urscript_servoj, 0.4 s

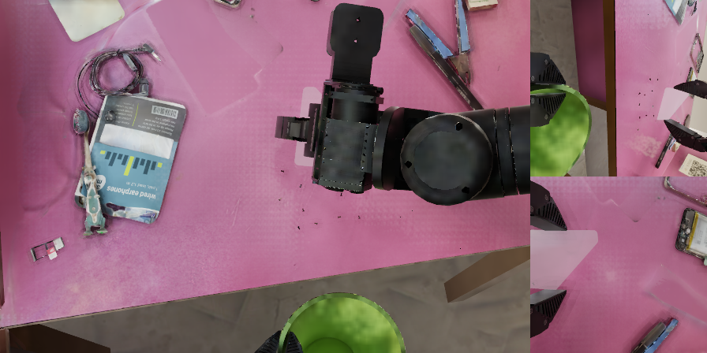R joints -81 -37 108 -112 -144 -15 -68, 447 -78 30, 31 0 -95, -26 -96 -8, 71. L joints 38 33 -42 -121 18 1 29, 215 15 -43, 77 -35 -53, -29 -94 20, 9. Camera 158 48 1026, 24 -4 -97, -17 -99 0
servoj([-1.4188, -0.6444, 1.8775, -1.9496, -2.5214, -0.2532, -1.1829]) # right
rq_move(87) # right
servoj([0.6560, 0.5785, -0.7276, -2.1136, 0.3077, 0.0131, 0.5139]) # left
rq_move(233) # left

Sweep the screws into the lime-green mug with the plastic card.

servoj([-1.5170, -0.4698, 1.9895, -1.8737, -2.3958, -0.1161, -1.1327]) # right
rq_move(113) # right
rq_move(255) # left
